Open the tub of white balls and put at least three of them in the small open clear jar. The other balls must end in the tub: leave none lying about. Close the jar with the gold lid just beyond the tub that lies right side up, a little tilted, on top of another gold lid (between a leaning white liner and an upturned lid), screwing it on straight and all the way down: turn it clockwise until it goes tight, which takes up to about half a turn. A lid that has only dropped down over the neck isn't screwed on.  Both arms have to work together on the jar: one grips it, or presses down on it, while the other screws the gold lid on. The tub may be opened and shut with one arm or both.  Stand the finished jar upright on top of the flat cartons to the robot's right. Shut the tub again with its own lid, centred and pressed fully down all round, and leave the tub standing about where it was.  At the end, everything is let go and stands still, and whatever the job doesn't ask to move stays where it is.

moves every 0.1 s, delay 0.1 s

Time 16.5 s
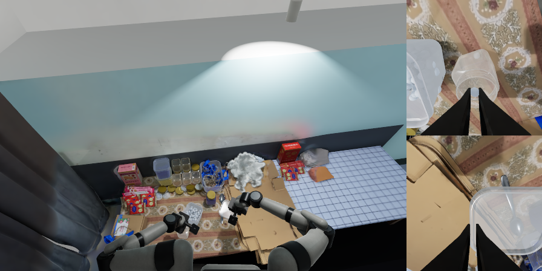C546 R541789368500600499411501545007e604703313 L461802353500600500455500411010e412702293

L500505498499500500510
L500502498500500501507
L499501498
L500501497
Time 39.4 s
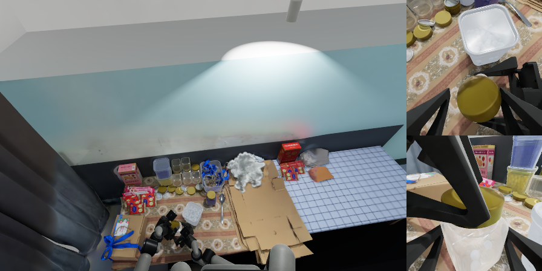C546 R450801354423508564564501577075e554766282 L451789356539575553579503439066e424740245

R500502499 L499507490477477510500e474481554
L495501494487489508500
L496496502498498503500
L499499502
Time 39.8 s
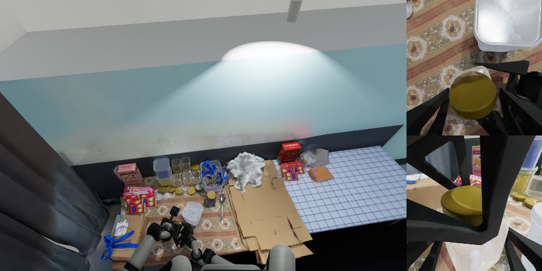C546 R450801354423508564564501577075e554766282 L452791353519589541592499460066e414732262

hold
hold
hold
L500501499500500500478
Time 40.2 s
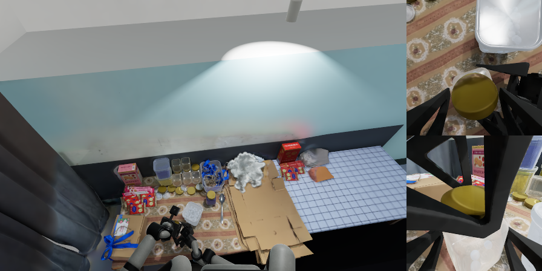C546 R450801354423508564564501577075e554766282 L451791354518589542592500460066e414732262

L500501499500500500478
L500502499499500500489
L500501499499500500489
L500504500500500500489
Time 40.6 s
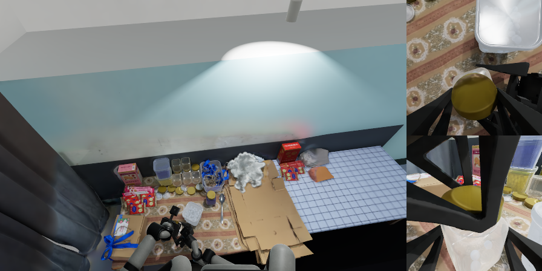C546 R450801354423508564564501577075e554766282 L451791354519589542592500460056e414732262

L500507500
L499508500e504508499
L498508499e505510498
R499495501 L498504500499504500490
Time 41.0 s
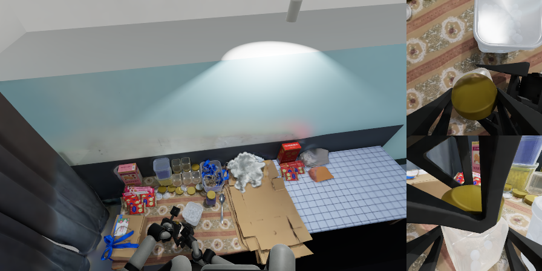C546 R450803354423510564564500577075e554766282 L452794354519589542591499459056e413732262

R498492502 L499501500499510501490
R497492501 L498500500500524501490
R498494501 L498502499500535501490
R498496499 L498505496499542502490
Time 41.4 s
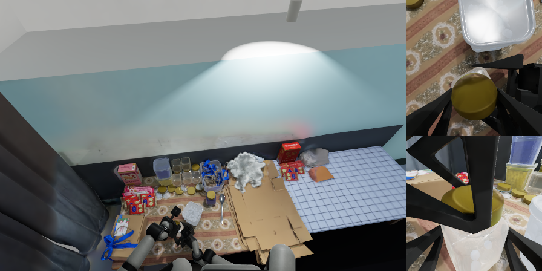C546 R451802354424509564564501576075e554766282 L452793354530588536579499438056e412728262

R498497498 L499507494499545502490
R498498498 L498507494499546502490e497495507
R498498498 L497506495499546501490
R498497499 L497504497498546501490
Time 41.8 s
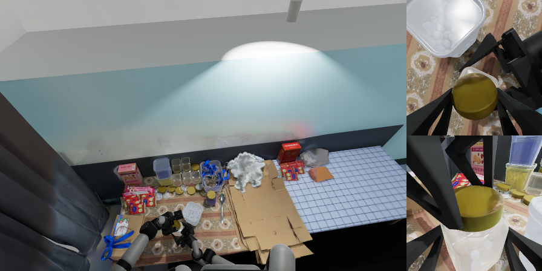C546 R451803354424509564564501576075e554766282 L453793353545588512525501403056e410721265

R498496500 L497503498499546502490
R498496500 L498503499500543502490
L499501499500541502490
L499500500500529502490e509447564
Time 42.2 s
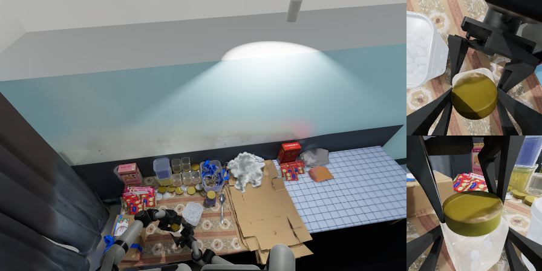C546 R450802353423509564564501577075e554766282 L452794352543588483462501408056e408710282

L500501500499517502490e511456550
R500499502 L499498502500508502490
R500498502
hold
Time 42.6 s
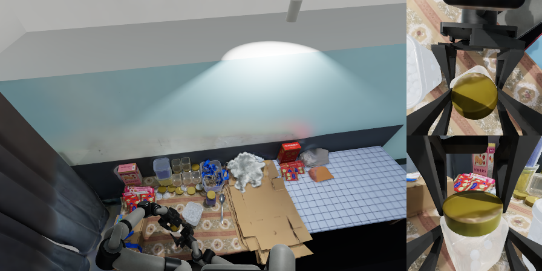C546 R450802353423509563564501577075e554766282 L452794352536589473441499419056e411697298

L501502500
L501502500
L501502499
L501502499
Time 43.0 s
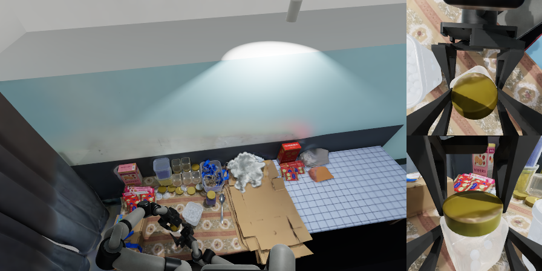C546 R450802354423509563564501577075e554766282 L452794352537589473442500419056e412697298

L501502499
L502502499
L502502500
L501502500
L501502499
L501502499
L502502499500504500507
L502501499500508500500
L501502498500520500500
L501502496500529500500e522490538
